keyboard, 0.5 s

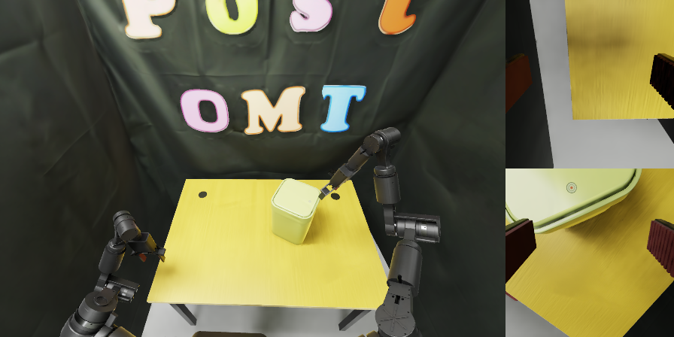R 315 817 649, -16 96 21, 81 1 59, 83. L -506 1089 469, 2 100 -2, 100 -2 -4, 86. Camera 1216, -2 71 71, 100 3 0

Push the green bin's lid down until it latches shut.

esc
